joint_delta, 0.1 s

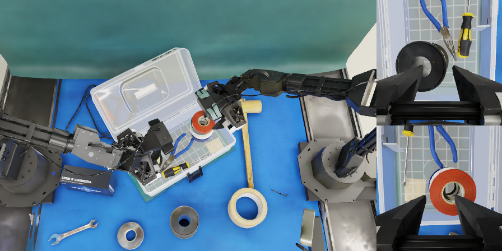R joints -28 3 27 28 45 -78, 130 -89 117, -15 42 -89, 85 52 10, 37. L joints -8 -1 30 30 46 -55, 19 85 121, 31 -32 -89, -86 -49 -12, 39. Camera -282 2 1018, 40 -2 -91, -2 -100 2

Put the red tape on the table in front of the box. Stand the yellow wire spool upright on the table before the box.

R504512517512479484501 L506521513511481486501
